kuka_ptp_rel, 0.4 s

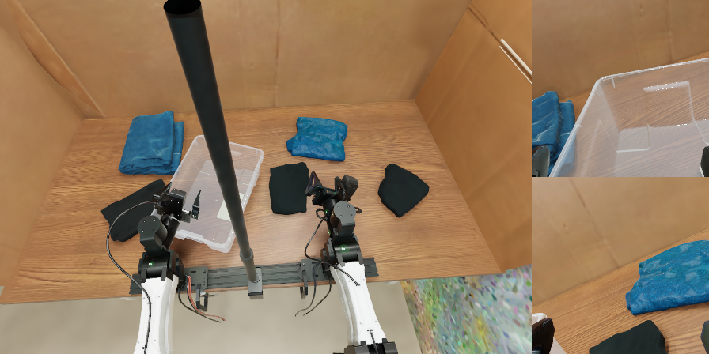R joints 3 2 0 -1 1 27, 248 -245 188, 100 2 -6, -1 -89 -45, 92. L joints 2 0 0 -3 18 13, 239 205 182, 96 -27 -6, -28 -94 -21, 92. Camera -189 -31 926, 52 -3 -85, -7 -100 -1

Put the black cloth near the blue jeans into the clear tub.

R: PTP_REL {A1 -3.46, A2 13.03, A3 6.29, A4 -4.45, A5 -6.79, A6 1.75}
L: PTP_REL {A1 22.00, A2 16.59, A3 8.68, A4 -4.17, A5 19.15, A6 0.55}
